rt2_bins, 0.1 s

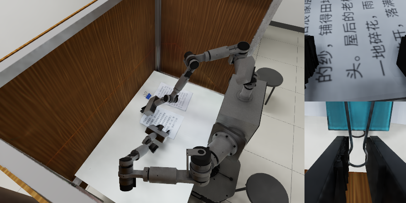R 526 12 34, 61 7 -79, -13 99 -1, 15. L 313 84 20, -8 -74 -67, -99 12 -1, 72. Camera 93 682 1207, 28 -53 -80, -89 -46 0

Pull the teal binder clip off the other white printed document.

0 128 128 128 128 128 128 203 128 128 128 128 128 128 0
